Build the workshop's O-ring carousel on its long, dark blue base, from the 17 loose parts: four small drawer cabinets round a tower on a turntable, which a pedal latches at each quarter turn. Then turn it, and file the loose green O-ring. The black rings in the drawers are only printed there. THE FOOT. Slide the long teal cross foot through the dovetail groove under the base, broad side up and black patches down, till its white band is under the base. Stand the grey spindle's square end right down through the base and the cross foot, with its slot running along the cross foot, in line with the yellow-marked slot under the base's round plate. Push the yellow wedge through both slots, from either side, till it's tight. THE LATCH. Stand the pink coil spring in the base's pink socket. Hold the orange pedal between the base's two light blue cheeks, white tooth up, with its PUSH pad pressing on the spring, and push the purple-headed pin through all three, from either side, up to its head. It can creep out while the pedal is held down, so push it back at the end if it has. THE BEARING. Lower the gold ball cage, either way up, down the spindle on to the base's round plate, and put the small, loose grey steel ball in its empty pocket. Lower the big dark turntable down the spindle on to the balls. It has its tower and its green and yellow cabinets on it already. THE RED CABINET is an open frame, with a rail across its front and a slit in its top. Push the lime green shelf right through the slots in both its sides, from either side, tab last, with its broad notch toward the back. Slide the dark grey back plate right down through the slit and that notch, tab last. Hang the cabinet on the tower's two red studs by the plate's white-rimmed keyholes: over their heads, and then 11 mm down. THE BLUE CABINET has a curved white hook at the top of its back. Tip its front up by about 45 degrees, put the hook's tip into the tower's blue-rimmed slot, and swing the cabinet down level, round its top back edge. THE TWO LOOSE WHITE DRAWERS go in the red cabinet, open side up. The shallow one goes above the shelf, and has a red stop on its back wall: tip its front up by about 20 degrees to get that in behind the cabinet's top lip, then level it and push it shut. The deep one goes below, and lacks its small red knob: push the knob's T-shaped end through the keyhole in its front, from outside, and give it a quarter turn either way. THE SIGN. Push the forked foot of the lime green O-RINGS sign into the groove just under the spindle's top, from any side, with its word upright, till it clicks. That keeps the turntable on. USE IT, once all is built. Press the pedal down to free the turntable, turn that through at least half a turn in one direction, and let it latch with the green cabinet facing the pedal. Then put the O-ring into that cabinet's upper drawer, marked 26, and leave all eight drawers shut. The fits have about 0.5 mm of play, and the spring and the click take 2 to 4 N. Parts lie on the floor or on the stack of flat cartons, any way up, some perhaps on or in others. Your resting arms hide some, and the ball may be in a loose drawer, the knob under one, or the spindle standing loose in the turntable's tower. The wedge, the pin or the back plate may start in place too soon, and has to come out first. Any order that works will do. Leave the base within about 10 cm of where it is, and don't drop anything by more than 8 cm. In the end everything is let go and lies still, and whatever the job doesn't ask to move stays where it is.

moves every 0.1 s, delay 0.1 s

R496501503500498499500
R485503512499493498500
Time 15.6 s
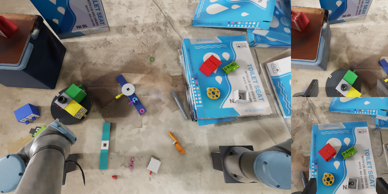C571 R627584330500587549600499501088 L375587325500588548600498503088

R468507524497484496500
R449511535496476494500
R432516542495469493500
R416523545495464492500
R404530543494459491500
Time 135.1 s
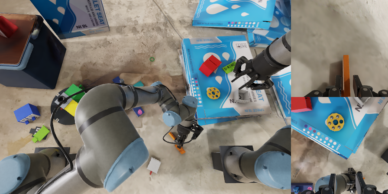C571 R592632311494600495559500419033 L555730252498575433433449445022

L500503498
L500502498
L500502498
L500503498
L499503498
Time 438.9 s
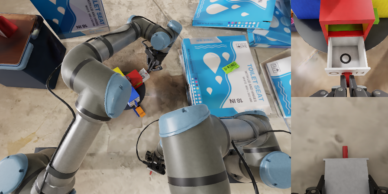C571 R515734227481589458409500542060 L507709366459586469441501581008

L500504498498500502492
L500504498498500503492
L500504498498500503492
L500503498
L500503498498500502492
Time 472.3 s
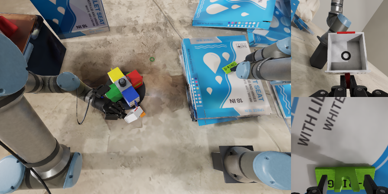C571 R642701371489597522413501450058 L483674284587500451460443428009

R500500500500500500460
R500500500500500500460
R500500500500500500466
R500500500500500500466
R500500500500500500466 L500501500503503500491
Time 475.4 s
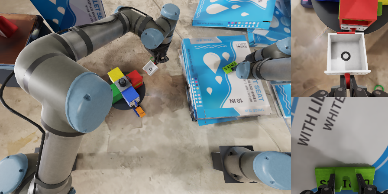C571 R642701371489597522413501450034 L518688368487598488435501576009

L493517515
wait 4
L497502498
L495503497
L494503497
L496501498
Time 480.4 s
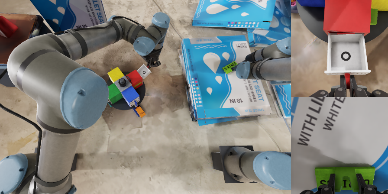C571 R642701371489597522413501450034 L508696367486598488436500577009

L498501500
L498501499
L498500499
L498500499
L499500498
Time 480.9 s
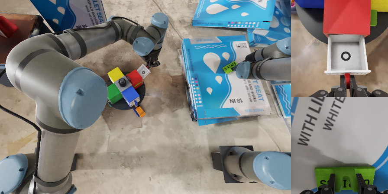C571 R642701371489597522413501450034 L507696367486598488436500577009

L500500497500502500491
L501500497500503500491
L501500497500504500491
L501500498
L502500498500503500491
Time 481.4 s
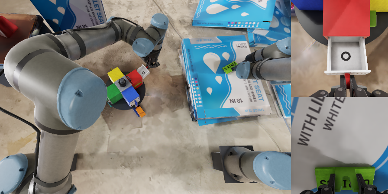C571 R642701371489597522413501450034 L507697366485598489438500579009

L502500497
L502500497500503500491
L502500496500503500491
L502500497500503500491
L502499498499502501491
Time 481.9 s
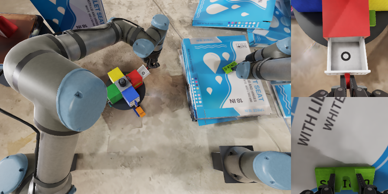C571 R642701371489597522413501450034 L507697365485598489442500581009

L501498499
L501498499
L501502498498500502491
L501502499497500503491
L501503499497500504491
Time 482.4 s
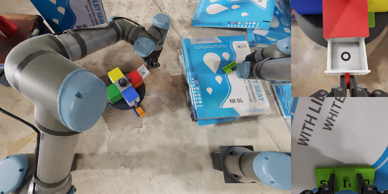C571 R642701371489597522413501450034 L507696365482598487442500582009

L500504499498500504491
L501505499498500504491
L501505499497500503491
L501503498
L501503498498500502491
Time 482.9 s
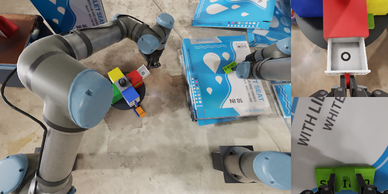C571 R642701371489597522413501450034 L507697365478596484442500582009

L501503499498500503491
L501504499498500504491
L501504499498500504491
L500505499497500504491
L501505499497500503491
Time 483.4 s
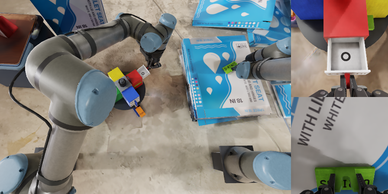C571 R642701371489597522413501450034 L507698365473594481442500581009

L500504498497500503491
L500504498498500503491
L500504498498500504491
L500504498498500503491
L500504498498500503491
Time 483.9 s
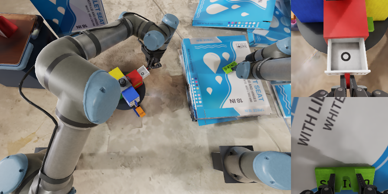C571 R642701371489597522413501450034 L507699365469592478442500581009

L500504498498500503491
L500504498497500503491
L500504498498500503491
L500504498498500503491
L500504499498500503491
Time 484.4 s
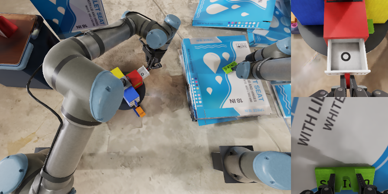C571 R642701371489597522413501450034 L506700365465590475442500581009

L500504498497500503491
L500504498498500503491
L500504498498500503491
L500504498498500503491
L500504498497500503491
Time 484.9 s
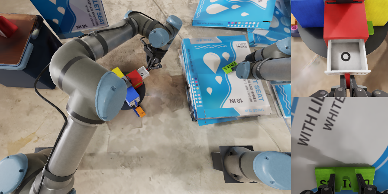C571 R642701371489597522413501450034 L506701364461588472442500581009

L500504498498500503491
L501503499
L501502499
L501502499
L501502498
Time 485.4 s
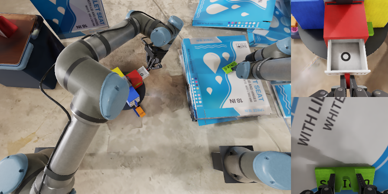C571 R642701371489597522413501450034 L506701364459586470442500581009

L501501499
L500501499
hold
hold
hold
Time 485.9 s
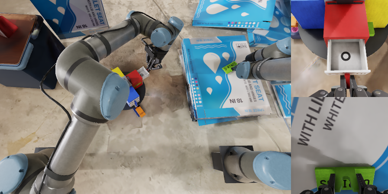C571 R642701371489597522413501450034 L506702364458586470442500581009

hold
L499500500
L499500499
L498499499
L498499499
L497499499
L497499499
L497498499
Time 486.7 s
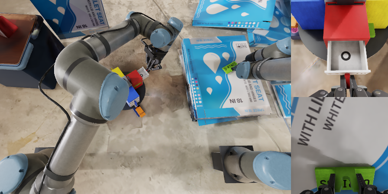C571 R642701371489597522413501450034 L505702363458586470442500581009

L497499499
L497499499
L497499499
L498498500
L497498500
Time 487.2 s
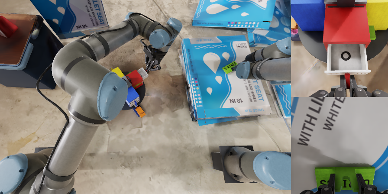C571 R642701371489597522413501450034 L504702362458586470442500581009

L497499500
L497499499
L497499499
L497498499
L497499500
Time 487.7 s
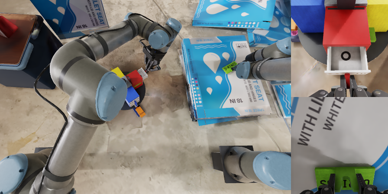C571 R642701371489597522413501450034 L503702362458586470442500581009

L497499500
L497499500
L497498499
L497499499
L497499500
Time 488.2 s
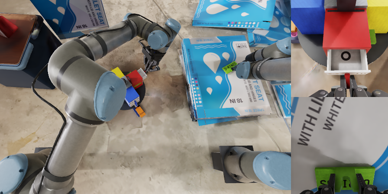C571 R642701371489597522413501450034 L502702361458586470442500581009

L497499500
L498498500
L497498499
L497499499
L497499499
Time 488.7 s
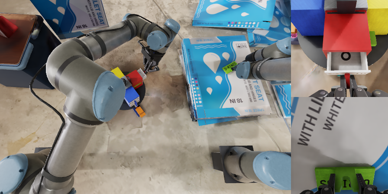C571 R642701371489597522413501450034 L501702360458586470442500581009

L497499500
L497499500
L497499500
L497498499
L497498499
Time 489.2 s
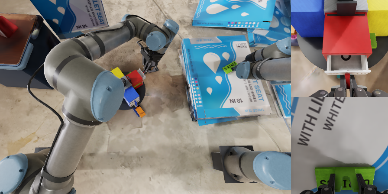C571 R642701371489597522413501450034 L500702360458586470442500581009

L497499500
L497499500
L497499500
L497498499
L497499500
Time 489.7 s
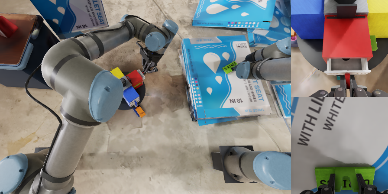C571 R642701371489597522413501450034 L499702359458586470442500581009

L497499499
L497499500
L497498499499501500491
L497499500
L497499499
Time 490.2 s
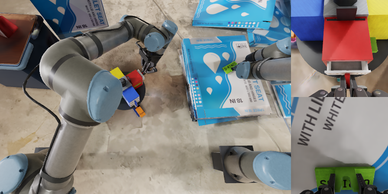C571 R642701371489597522413501450034 L498702358458585469443501582009

L497499500
L497498500
L497499500
L497499499
L497499499
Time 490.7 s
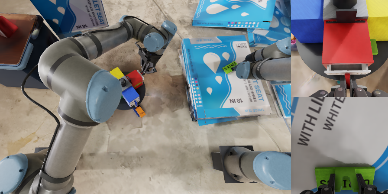C571 R642701371489597522413501450034 L498702358458585469443501582009

L497498499
L497499500
L497499500
L497499500
L497498499
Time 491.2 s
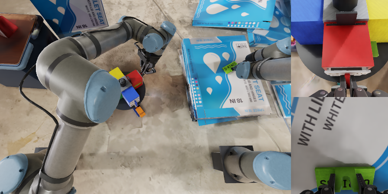C571 R642701371489597522413501450034 L497702357458585469443501582009

L497499499
L497499499
L497499500
L498499500
L498499500
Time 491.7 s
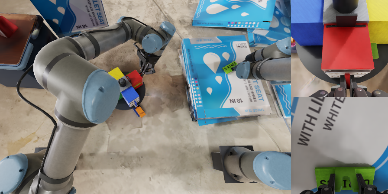C571 R642701371489597522413501450034 L496702356458586470443501582009

hold
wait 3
L499499500500500501517
L499499500500500501517
L499499500500500501517
L501500500500500500507
